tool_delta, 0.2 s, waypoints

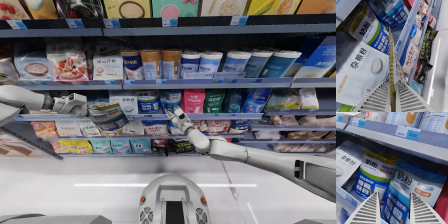R 11 430 523, -41 10 91, 85 -31 42, 60. L -423 417 475, 46 70 55, 35 42 -83, 6. Base. Camera 618, -1 67 75, 100 2 0

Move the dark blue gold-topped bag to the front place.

R494505472502497505501 L500500500500500500494 B500500500
